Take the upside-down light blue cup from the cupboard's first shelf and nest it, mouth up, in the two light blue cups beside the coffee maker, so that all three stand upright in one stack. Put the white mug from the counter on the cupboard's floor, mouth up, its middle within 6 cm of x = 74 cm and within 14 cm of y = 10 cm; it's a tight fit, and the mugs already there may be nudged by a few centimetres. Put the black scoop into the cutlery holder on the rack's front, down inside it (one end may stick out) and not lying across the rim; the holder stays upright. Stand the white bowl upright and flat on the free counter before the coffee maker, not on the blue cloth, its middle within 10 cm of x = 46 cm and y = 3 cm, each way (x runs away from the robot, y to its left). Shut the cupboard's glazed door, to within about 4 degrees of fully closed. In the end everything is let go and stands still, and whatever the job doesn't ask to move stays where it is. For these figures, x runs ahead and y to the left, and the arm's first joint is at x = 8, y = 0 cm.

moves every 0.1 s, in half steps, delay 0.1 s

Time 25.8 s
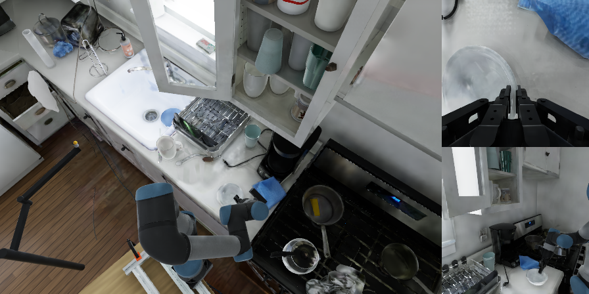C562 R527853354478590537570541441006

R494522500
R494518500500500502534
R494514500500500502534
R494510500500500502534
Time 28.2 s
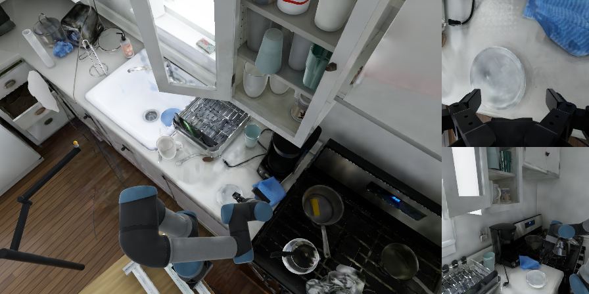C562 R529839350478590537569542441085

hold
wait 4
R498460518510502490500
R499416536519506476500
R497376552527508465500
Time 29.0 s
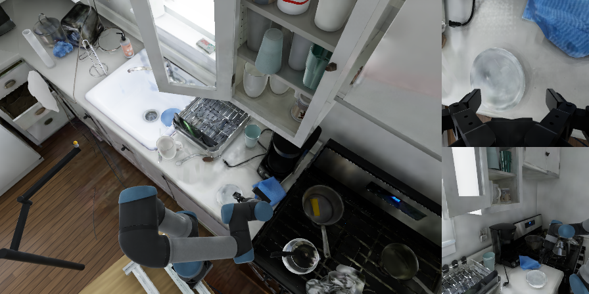C562 R529837351479590538570541441085

R497348564533512455500
R496334570537512451500
R494328572539514449500
R493368556531510461500
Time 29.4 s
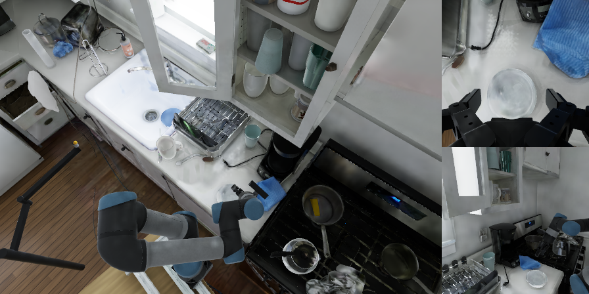C562 R530820358496587550574536443085

R493366556531510461500
R493364558531510461500
R493350564535510457500
R494338568537512453500
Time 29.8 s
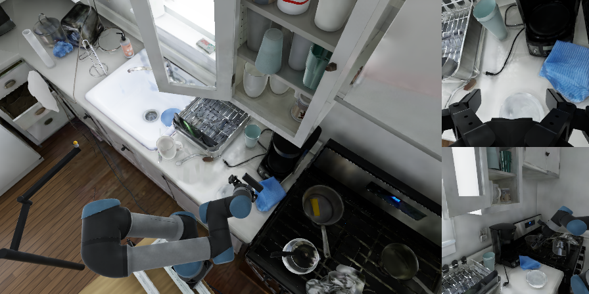C562 R530803365514578560577530444085

R492328572539512451500
R491366556531508461500
R491362556531508461500
R493358558533508459500
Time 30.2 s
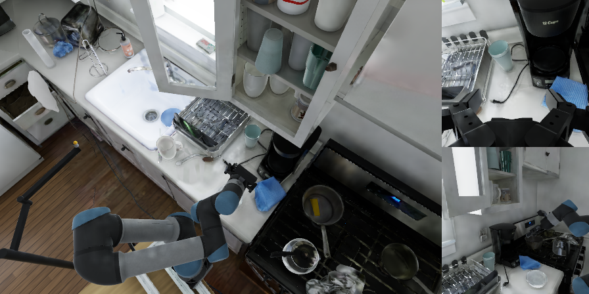C562 R530785373530565570579523444085

R493344562535510455500
R496330568537512451500
R495366552529510463500
R495362554531510461500
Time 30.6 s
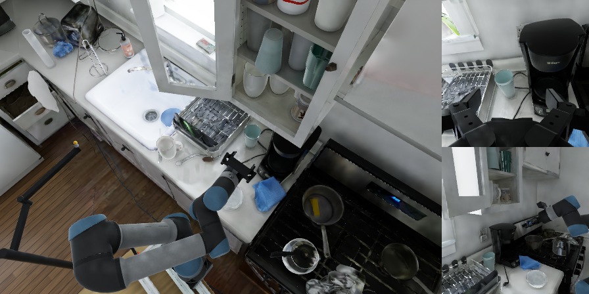C562 R530767380544549576581516443085

R495358556533510461500
R495344562535512457500
R496330566539512453500
R495366552531510463500
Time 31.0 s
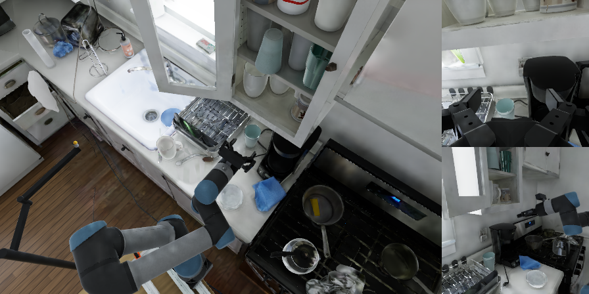C562 R529750386554530579580510441085

R493362554531508463500
R495358554531508463500
R497344560531510461500
R499330562533510461500
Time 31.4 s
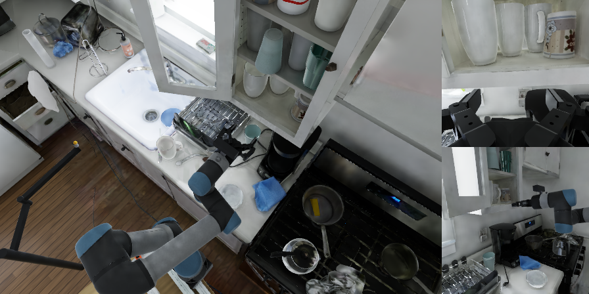C562 R529733393560510579579505439085

R501322564533508461500
R501362550525506471500
R505360550523504475500
R509356550522502479500
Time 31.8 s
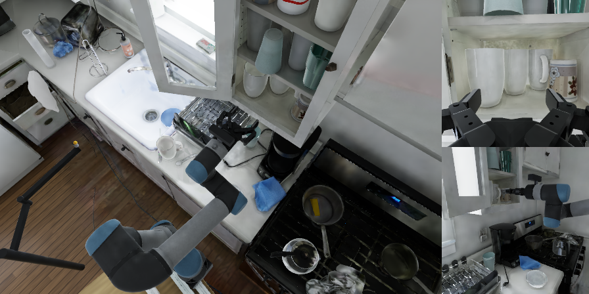C562 R530714400563491577577501436085

R511354550520502482500
R513350550518500484500
R511376542514500486500
R509400534512500490500
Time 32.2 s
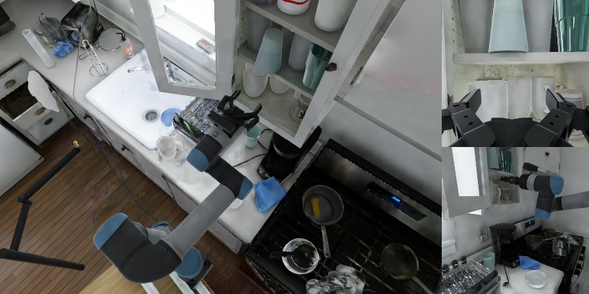C562 R531697406563480575577500436085

R505436522508500494500
R502462514
R500480508
R500490504
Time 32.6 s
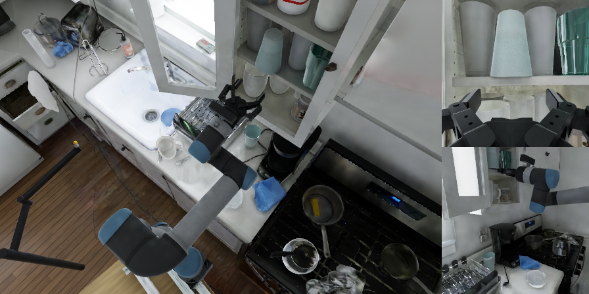C562 R532687409562475574577500436085

R498496502
hold
hold
hold
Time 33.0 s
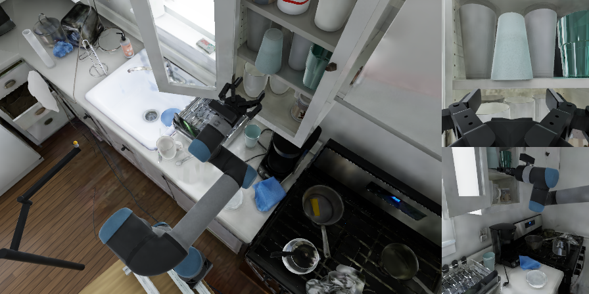C562 R532686410562474574577500436085

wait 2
R517482526
R531462551
R544450569
R554444575
R550446567
R545450557
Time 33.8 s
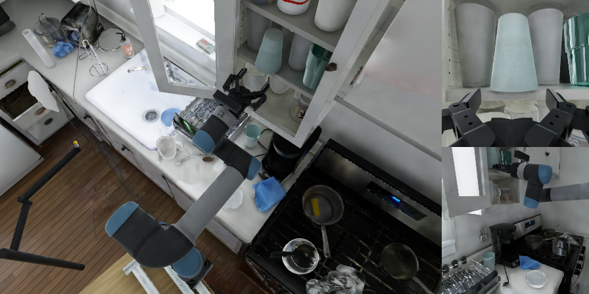C562 R536681417562474574577500436085

R535462543
R529474535
R521484526
R516490520
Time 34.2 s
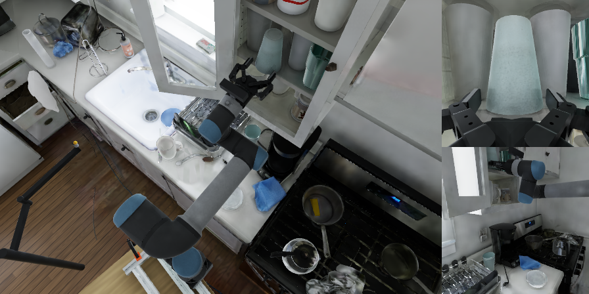C562 R541676422562474574577500436085

R512494514500500500460
R508496510500500500460
R506496506500500500460
R504498504
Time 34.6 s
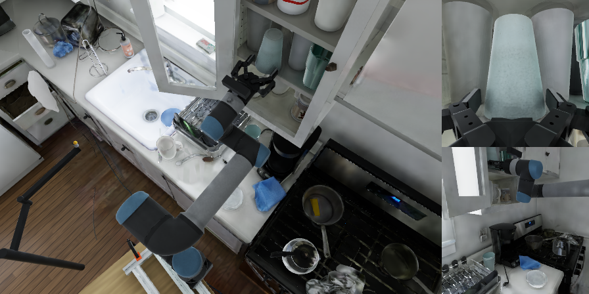C562 R542675424562474574577500436080

R502498502500500500460
R502500502500500500460
R502500500500500500460
hold
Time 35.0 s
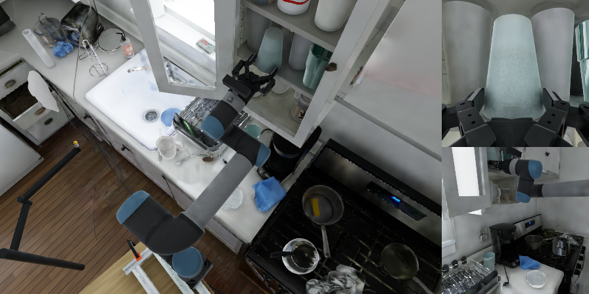C562 R543675425562474574577501436075

R500494500
R500490500
R492480490
R484474480
R471464465
R457454449
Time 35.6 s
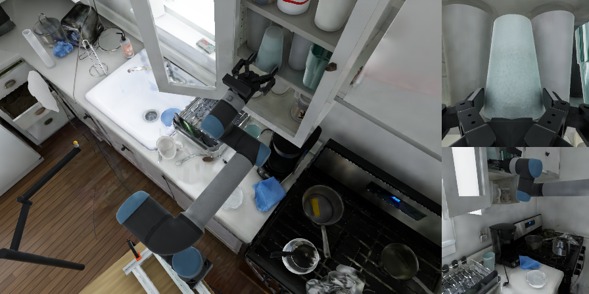C562 R542674424562475574577501436075

R449448439500500498490
R444448433
R444448433492500490490
R446448435488500484490
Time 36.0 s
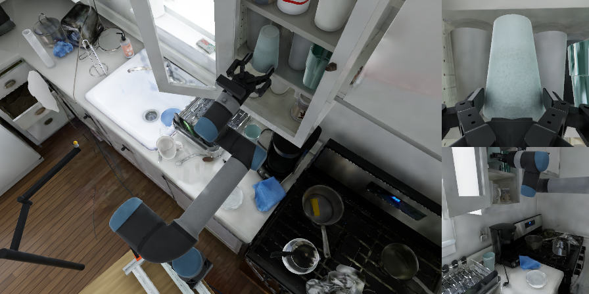C562 R537667418562474574577500436075

R451448439479500474490
R455448441473500469490
R459448445467500463490
R461450447465500459490
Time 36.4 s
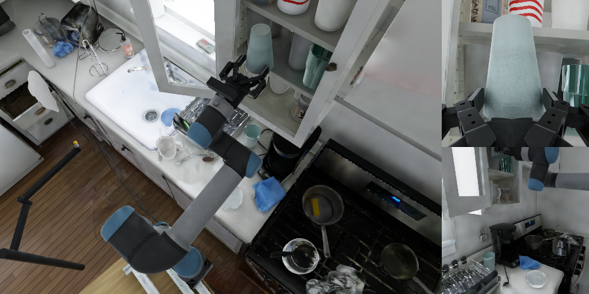C562 R531661411560474576576489436075

R463452451465500459490
R465454453467500459490
R471460461473500467490
R477468469479500474490
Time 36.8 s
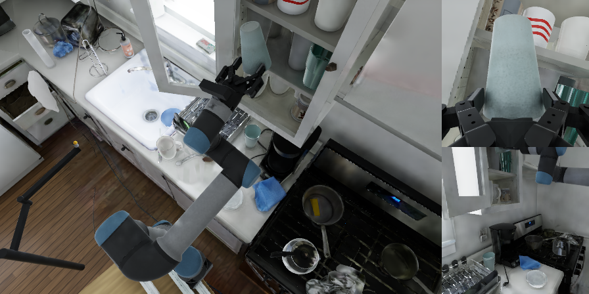C562 R527656405555476580573467440075

R483478478486500482490
R490486486492500490490
R492492490496500494490
R494494494
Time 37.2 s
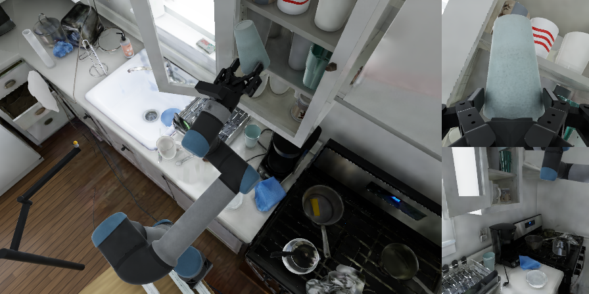C562 R525653402553477581570457442075

R496496494
R496496496
R498498498
hold
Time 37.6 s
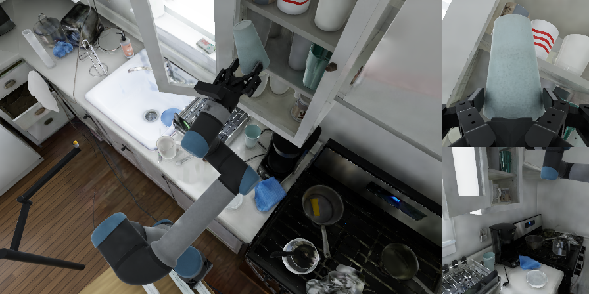C562 R525652402553477582569456443075

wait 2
R502504500
R504516502494502496490
R508536502488502492490
R514562504480504486490
R520588504470504481490
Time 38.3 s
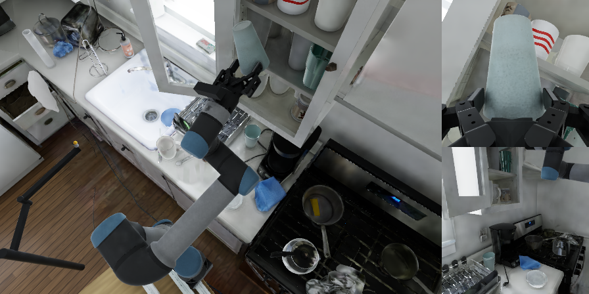C562 R525653402553478582568454443075

R524616503461506475490
R526640501453506469490
R528662499447504465490
R526682495441502461490
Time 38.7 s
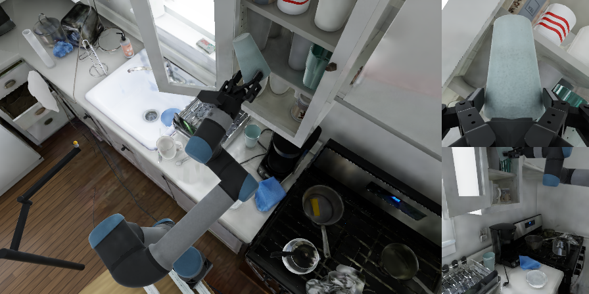C562 R527665402553484583562440449075

R524698489437500459490
R520712484435498457490
R516724480435496455490
R509732474435492453490
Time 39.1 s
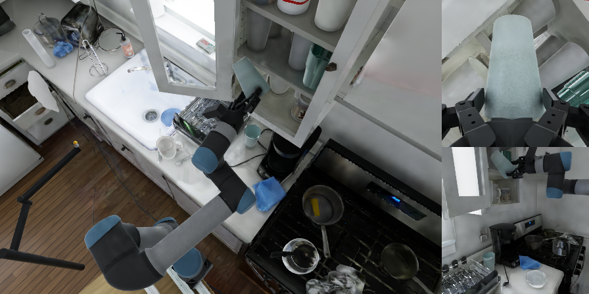C562 R530688401552497585549419467075

R501738470435490453490
R493738464437486453490
R485736462439484455490
R477728459443480457490
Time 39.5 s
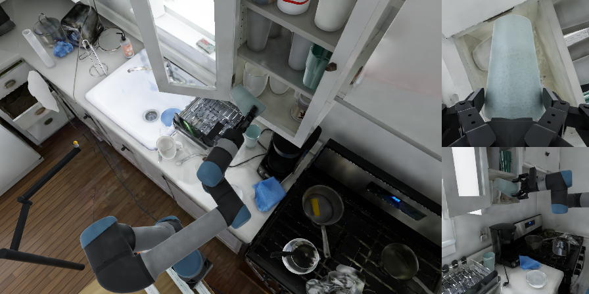C562 R531715398550510586532406492075

R471720459447480461490
R467706459451478463490
R465692461455478467490
R463674463461480469490
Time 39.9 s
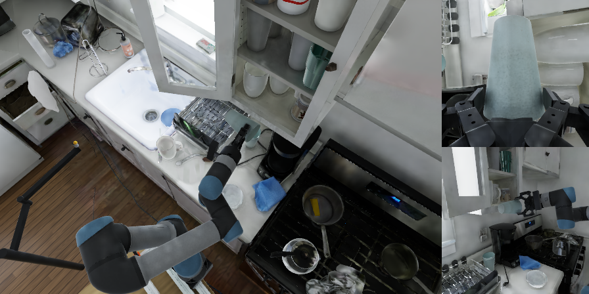C562 R528741393546522586515403516075

R463652467467480473490
R465630471473484477490
R471604477480486482490
R478576483486490488490
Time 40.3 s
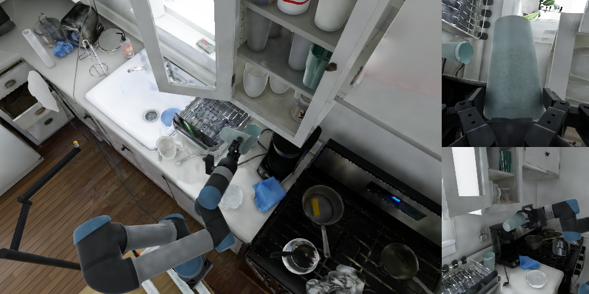C562 R524759389542529586502405531075

R486550490490494492490
R492532494494496496490
R496520496
R498512498
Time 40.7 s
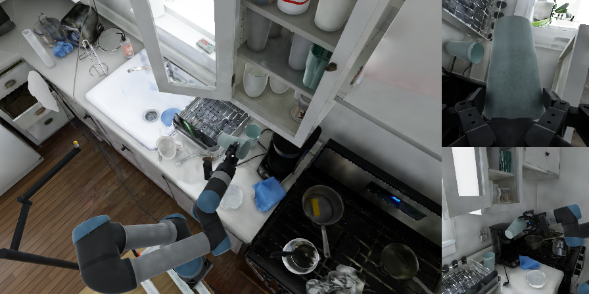C562 R522766387540531586496407535075

R498508498
R498508500
R498506500
R500504500
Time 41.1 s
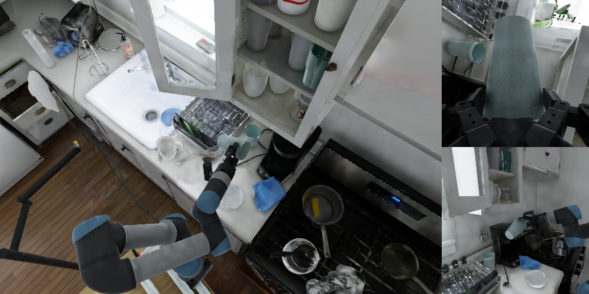C562 R521767387540531586496407536075

hold
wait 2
R504500504498500498490
R518498514494498488490
R537496529487496474490
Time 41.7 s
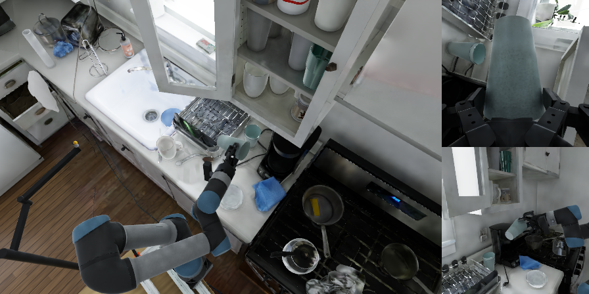C562 R521767387540532586496407536075

R561496549479494458490
R582498572469490441490
R600506600460488427490
R611520625454486415490
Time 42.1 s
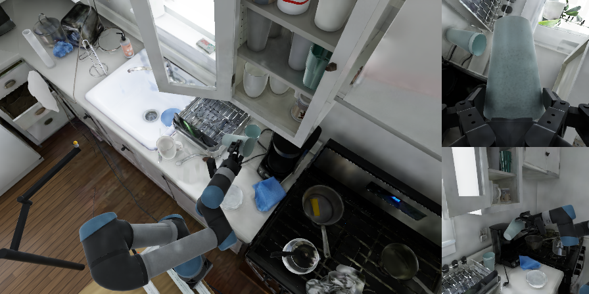C562 R528768392542533584482412543075

R611538649450486407490
R604560670446484401490
R588580684446486399490
R568600688446486401490
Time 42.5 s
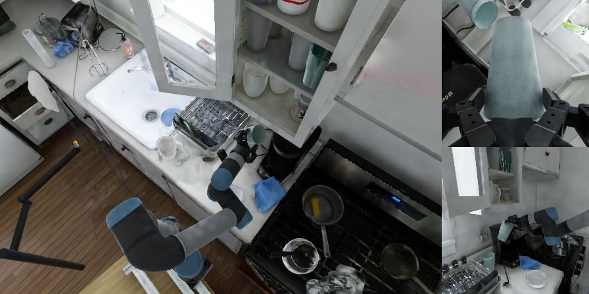C562 R541772408549533580450435557074

R546614685448488407490
R524622671450490415490
R505618650456492425490
R495606622465494439490
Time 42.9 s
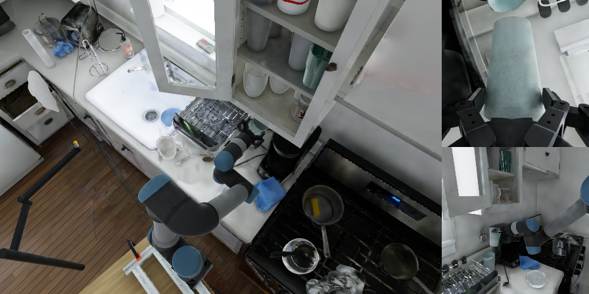C562 R548785430557530576428473564074

R490580590473496455490
R491552558483496470490
R493530534492498482490
R496514518496498490490
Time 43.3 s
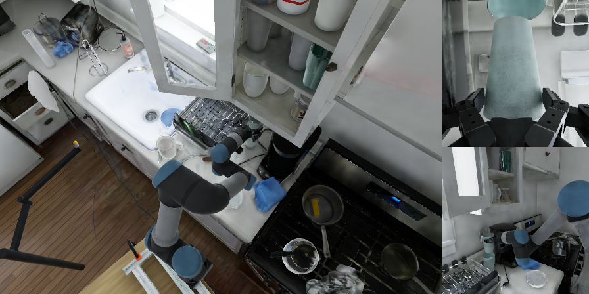C562 R547796441562527574424497565074

R498504510
R500498506
R500496504
R500496504
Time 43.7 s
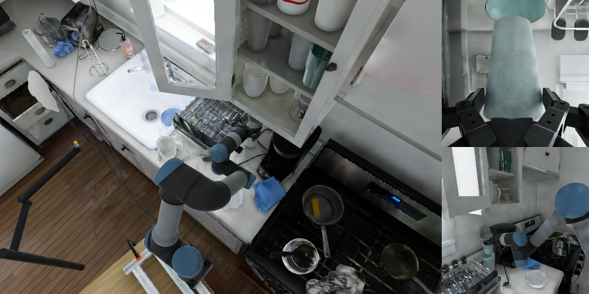C562 R547798443562526574423500564075

R500496502
hold
hold
hold
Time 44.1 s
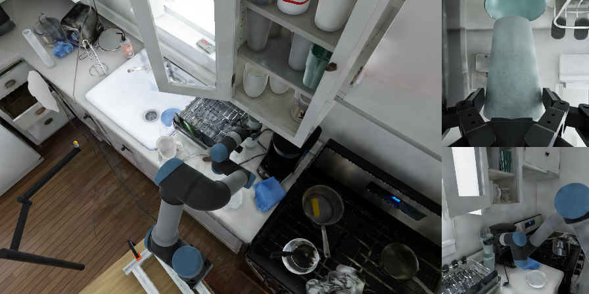C562 R547797443562526574423500564075

hold
R498512500
R496524498
R494536498
R494546496
R492550496
R492554496
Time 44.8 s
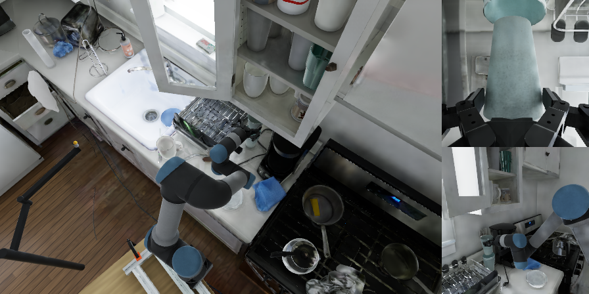C562 R547800443562525574423500564075

R492554496
R492556496
R492544496
R494544496
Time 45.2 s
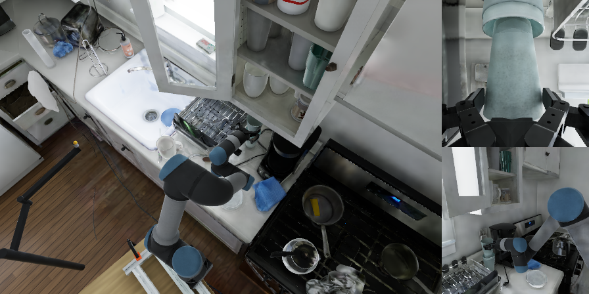C562 R546806443562525574423500564075

R496544496
R496548496
R498552496
R498554498
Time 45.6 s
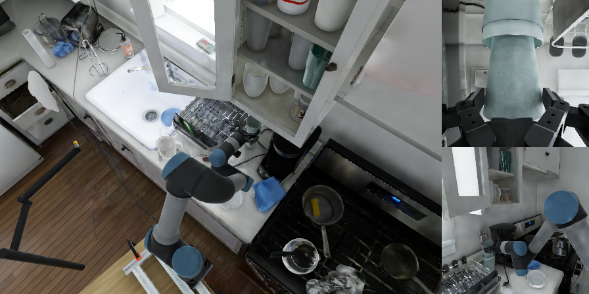C562 R545810443562525574423500564075

R498556498
R498556498
R498556498
R498548498
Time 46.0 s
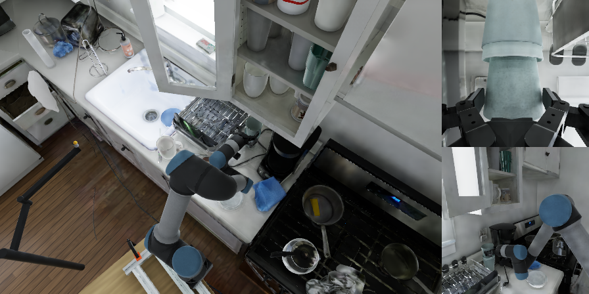C562 R545816443562525574423500564075

R498542498
R498536498
R500530498
R500524498
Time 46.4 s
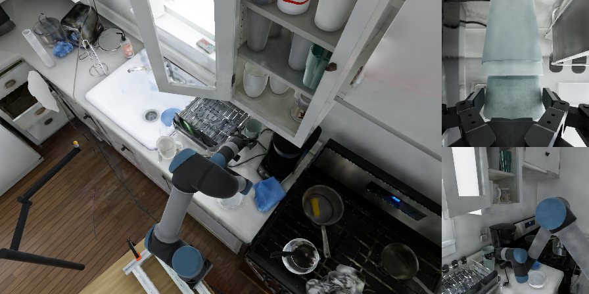C562 R545821443562526574423500564075

R500518498500500502514
R500514498500500502510
R500510498500500502510
R500508498500500500510
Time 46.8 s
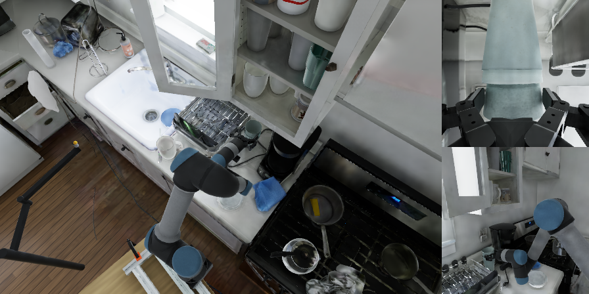C562 R545824443562526574423500564075

R500506498500500500510
R500504498
hold
hold
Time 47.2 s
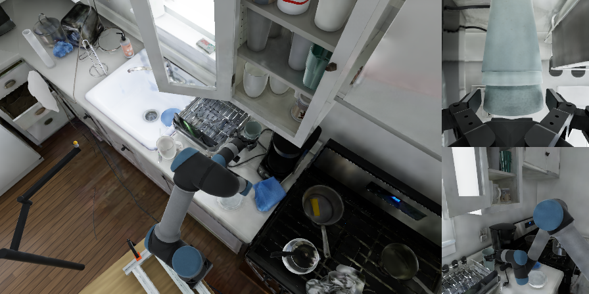C562 R545824443562525574423500564084

R486484482
R471464467
R461444453498502508461
R453428445498504514461
R453418445499508528461
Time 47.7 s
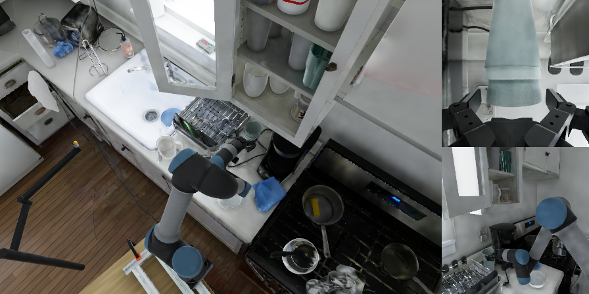C562 R543821440562527574423499564084

R453414447499512540490
R455410449499514550473
R457410449499516556487
R457408451499518560500
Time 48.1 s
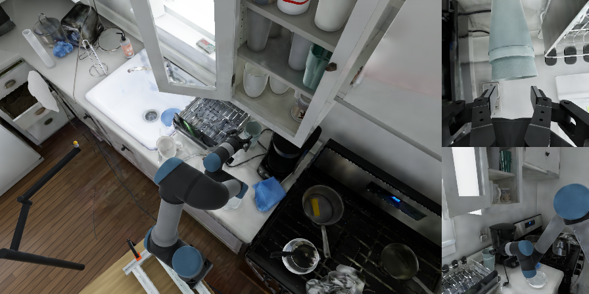C562 R538812433560536571427489567046

R457408451499518562500
R457408451499518564500
R455408449499518564500
R455408449499518564500
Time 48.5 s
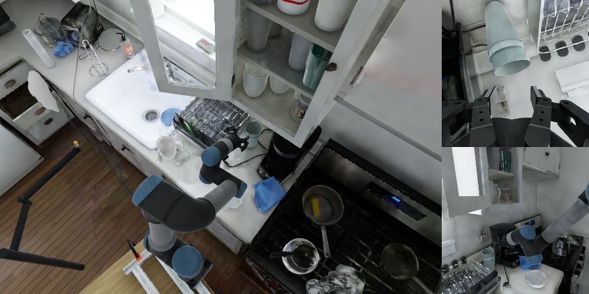C562 R533802428554551567437472572045

R457406451499518564500
R457404451499518564500
R457402451499518564500
R459406455499518560500
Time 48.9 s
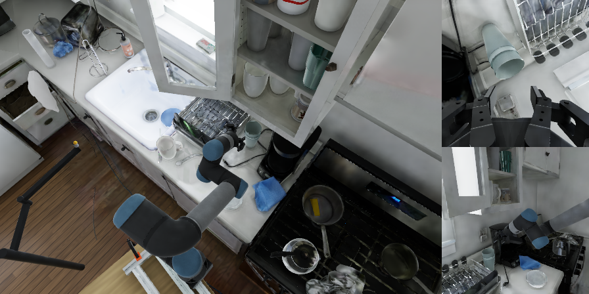C562 R528792422543565563452457577045

R461410457499516556500
R469426465499514546500
R475440473501510536500
R484458482501508522500
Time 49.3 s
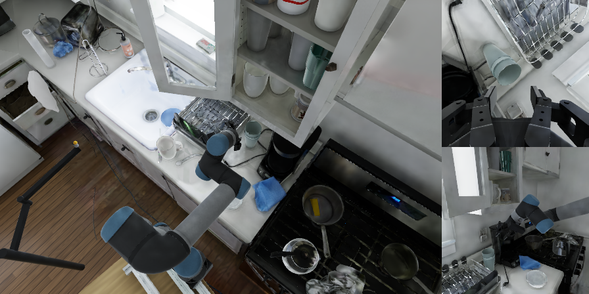C562 R523783417530574560469449580045

R490470488502504512500
R494480494502502506500
R496486496
R498488498
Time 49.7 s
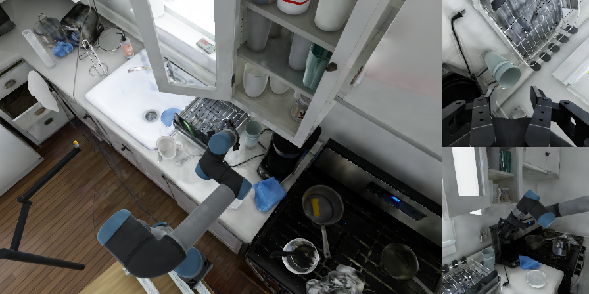C562 R522780416526576559475446581045

R498488500
R500490500
R500492500
R500496500
